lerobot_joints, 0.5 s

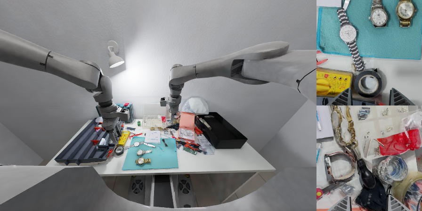R joints 19 -23 -110 -91 55 -70 31, 336 -92 127, 24 -6 -97, 95 -19 25, 45. L joints -59 56 155 -131 -50 48 -43, 129 269 139, 0 0 -100, -100 -4 0, 48. Base. Camera -238 24 585, 86 0 -50, 0 -100 0
{"right_j1.pos": 18.5, "right_j2.pos": -22.8, "right_j3.pos": -109.9, "right_j4.pos": -90.5, "right_j5.pos": 55.0, "right_j6.pos": -69.6, "right_j7.pos": 30.6, "right_grip.pos": 37, "left_j1.pos": -58.8, "left_j2.pos": 55.7, "left_j3.pos": 154.8, "left_j4.pos": -130.7, "left_j5.pos": -49.7, "left_j6.pos": 47.7, "left_j7.pos": -42.9, "left_grip.pos": 40, "forward.pos": 0.0, "left.pos": 0.0, "turn_left.pos": 0.0}

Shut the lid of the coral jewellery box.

{"right_j1.pos": 23.8, "right_j2.pos": -29.4, "right_j3.pos": -116.6, "right_j4.pos": -92.6, "right_j5.pos": 57.2, "right_j6.pos": -65.4, "right_j7.pos": 28.4, "right_grip.pos": 44, "left_j1.pos": -58.8, "left_j2.pos": 55.7, "left_j3.pos": 154.8, "left_j4.pos": -130.7, "left_j5.pos": -49.7, "left_j6.pos": 47.7, "left_j7.pos": -42.9, "left_grip.pos": 41, "forward.pos": -0.3, "left.pos": -0.3, "turn_left.pos": 0.0}
